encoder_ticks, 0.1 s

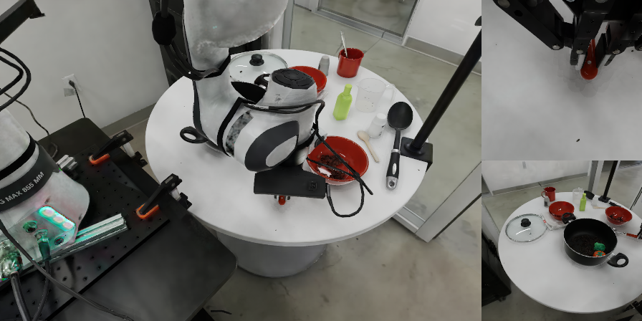R joints -41 45 3 -131 -34 177 -40, 402 -250 33, 1 -2 -100, 59 -81 2, 16. Camera 65 -463 625, 45 47 -76, 69 -72 -4
1580,2556,2083,558,1658,4058,1590,16

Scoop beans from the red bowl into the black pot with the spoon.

1678,2409,2023,484,1627,3980,1661,0
